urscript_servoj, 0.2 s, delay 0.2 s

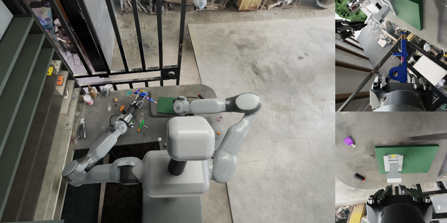R joints 63 63 -94 116 -16 -10 -66, 537 -64 164, 64 -6 -76, 10 99 0, 20. L joints 55 -21 -6 -116 78 5 -4, 552 195 206, 84 -54 -2, 39 63 -67, 51. Camera -184 39 1283, 49 -1 -87, -2 -100 0
servoj([1.1032, 1.0929, -1.6394, 2.0163, -0.2878, -0.1830, -1.1511]) # right
rq_move(197) # right
servoj([0.9530, -0.3598, -0.0972, -2.0263, 1.3564, 0.0892, -0.0643]) # left
rq_move(110) # left

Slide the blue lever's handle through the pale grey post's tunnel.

rq_move(198) # right
servoj([0.8962, -0.6988, -0.0535, -1.9817, 1.1171, 0.1464, 0.0913]) # left
rq_move(227) # left
